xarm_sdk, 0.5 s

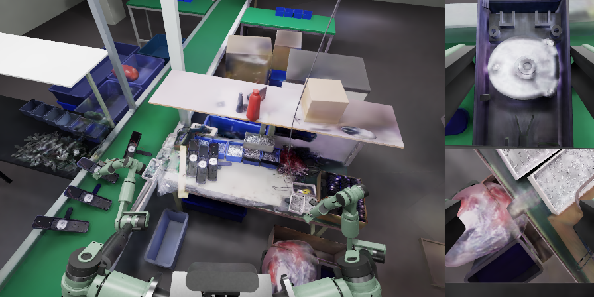R 407 -457 124, 27 0 -96, 62 -77 17, 75. L 664 757 65, 22 78 -58, 96 -29 -1, 61. Camera -108 5 1244, 63 0 -77, 2 -100 2
right.set_servo_cartesian([406.7, -456.7, 124.2, 169.9, -11.9, 41.1])
right.set_gripper_position(850)
left.set_servo_cartesian([664.1, 756.9, 65.0, -178.7, -54.2, 72.3])
left.set_gripper_position(687)

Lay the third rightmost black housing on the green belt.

right.set_servo_cartesian([406.9, -456.6, 124.4, 169.9, -11.9, 41.1])
left.set_servo_cartesian([664.0, 756.6, 60.1, -178.6, -54.2, 72.3])
left.set_gripper_position(536)
